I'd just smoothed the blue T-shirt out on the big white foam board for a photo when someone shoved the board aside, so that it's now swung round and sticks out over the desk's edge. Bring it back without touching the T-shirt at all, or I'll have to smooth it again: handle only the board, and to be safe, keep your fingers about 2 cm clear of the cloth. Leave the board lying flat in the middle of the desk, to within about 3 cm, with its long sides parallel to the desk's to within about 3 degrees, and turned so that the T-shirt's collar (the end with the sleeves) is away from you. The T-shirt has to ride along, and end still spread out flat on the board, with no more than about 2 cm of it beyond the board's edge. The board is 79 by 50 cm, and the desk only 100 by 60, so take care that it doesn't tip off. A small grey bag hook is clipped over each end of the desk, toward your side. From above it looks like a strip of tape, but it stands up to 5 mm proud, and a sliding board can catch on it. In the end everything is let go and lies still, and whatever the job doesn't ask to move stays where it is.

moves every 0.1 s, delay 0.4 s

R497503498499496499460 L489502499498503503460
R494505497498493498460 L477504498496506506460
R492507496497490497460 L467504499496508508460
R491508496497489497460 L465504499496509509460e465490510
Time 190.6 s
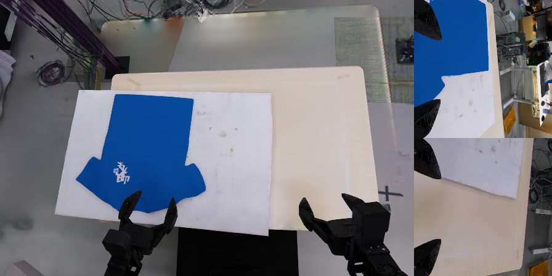C576 R555671244494580559599499511093e562622130 L442672247516556581598501480093e416602116

R492508496497489497460 L463506498495509510460e464488511
R491508495497489498460 L463507497495510510460
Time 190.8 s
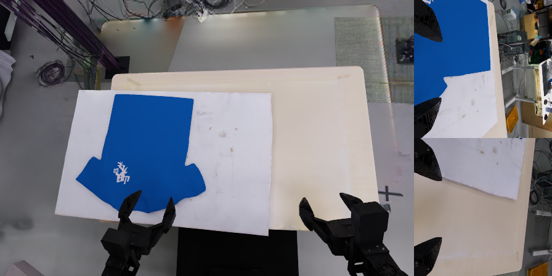C576 R554672244493581559599499514079e564622131 L440673246517558580597503477080e414602117

R492508495497489497468 L463506497495509509468
R492508495497489497483 L463507497495509509482
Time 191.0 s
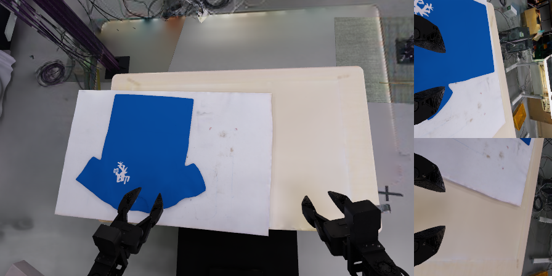C576 R552673243490582556598497521051e569622132 L434673246518561577596507471051e408600118

R491508495497489497500 L463506498495509509500
R492508495498489497500 L463506498495509510500
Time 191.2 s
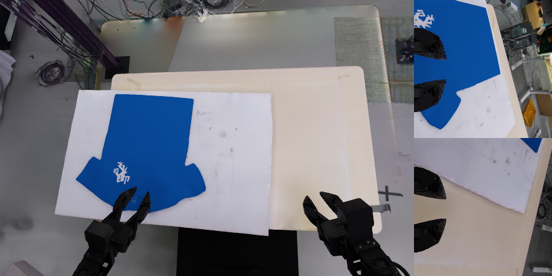C576 R551675242488583554596496529025e574622134 L427675246519565574593513464026e401598121

R491508495497489497500e525495517 L463505498495509510500
R491508495497489497500e524495521 L464506498495509509500
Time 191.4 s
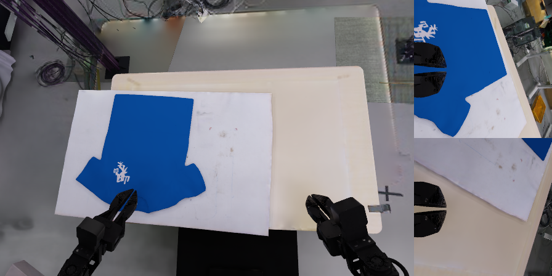C576 R549676241485585551593495536002e578621137 L420676246520568570589517458002e396595123

R494507498498490497500 L463506498495509509500
R493508497498490497500 L463506498495509509500
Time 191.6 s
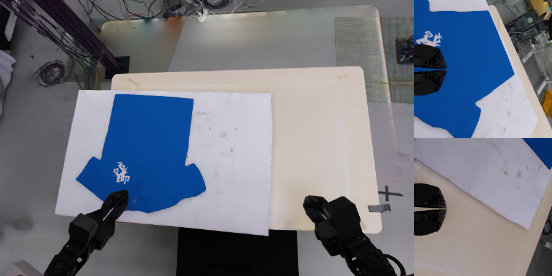C576 R547678240483586548590493543000e583621139 L413677245520572566585521451000e391593126

R492508496497489497500 L463506498495509509500
R492508496497488497500 L464506497494509509500
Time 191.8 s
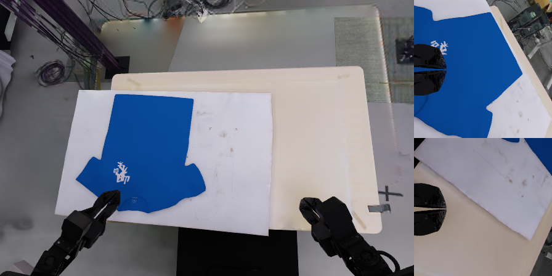C576 R545679239481588544586493550000e588620142 L406679245520576562580524445000e387590128

R493509496497489497500 L464506497494509509500
R493509496497489497500 L464506498495509509500
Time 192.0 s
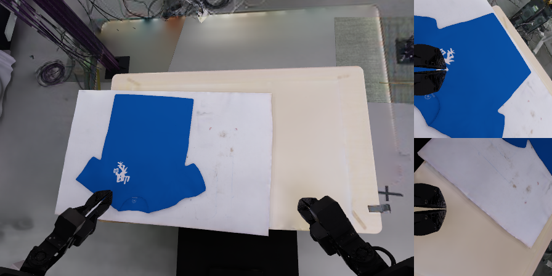C576 R544681238480589542582492556000e592619146 L399680245519579558574527439000e383588131

R493509496497489497500 L464507497495509509500
R494509497498489497500 L464507497495509509500
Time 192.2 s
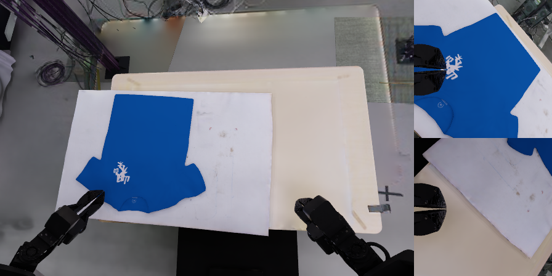C576 R542682237478590538577492563000e595618150 L392681245518582554568529433000e380585134

R494509497498489497500 L464507497495509509500
R494510496497489497500 L464507497494509509500
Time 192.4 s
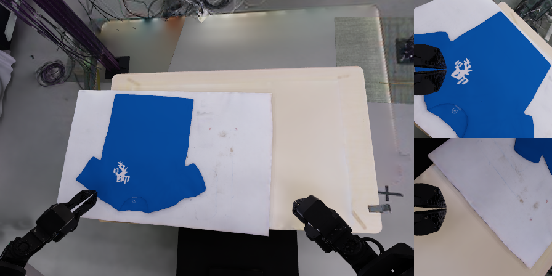C576 R540684237477591534572492569000e598617155 L385682244516585550562531428000e377583138

R494510497497489497500 L465508497494509509500
R495510498497489497500 L465508498495509509500
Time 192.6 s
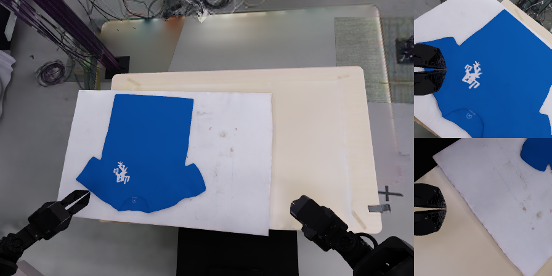C576 R539686236477592531567492574000e601616159 L378684244514588546555532423000e374581141

R496510498498489497500e509491530 L465509497495509509500
R496510498498489497500 L464509497495509509500
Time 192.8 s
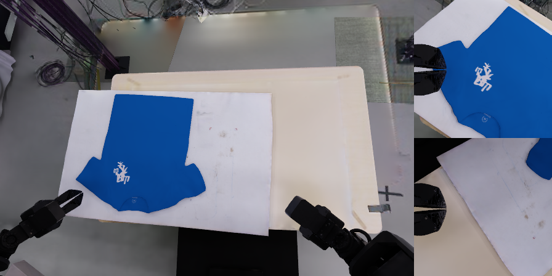C576 R538688235476593527560492579000e603615164 L371685244511590543547533418000e372579144

R498511499498490496500 L465510496494509508500
R497511500498490496500 L466511495494508508500
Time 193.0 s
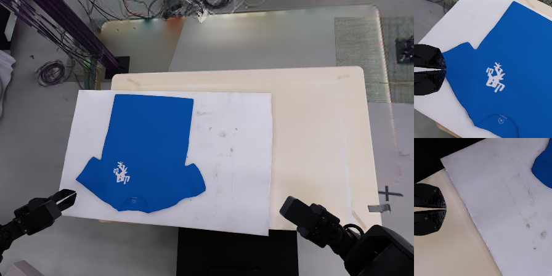C576 R536690234476594523554493584000e605614169 L364687244508592539539533414000e370577148

R498511499497489497500 L466511496494509509500
R499511500497489497500 L466512496494509509500
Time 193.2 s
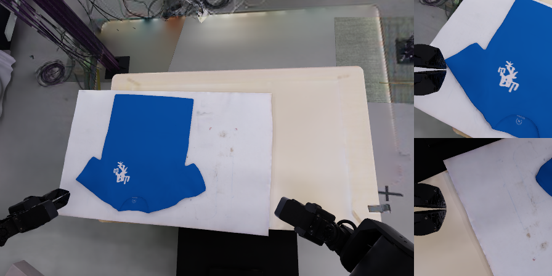C576 R535692233476595519547494588000e607612174 L357688244504593536531533411000e368576152

R501512500498489496500 L467514497494509509500
R499511500498489497500 L468516497495509509500
